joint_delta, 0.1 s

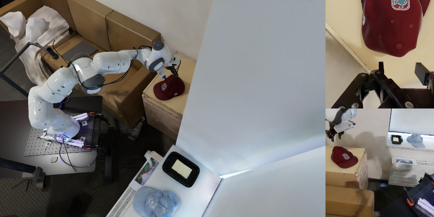R joints 17 52 11 -70 -15 143 6, 774 354 190, 35 14 -93, -41 91 -2, 56. Camera 622 -485 1258, 4 45 -89, 100 -7 0

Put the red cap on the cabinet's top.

R460342525300516528502517
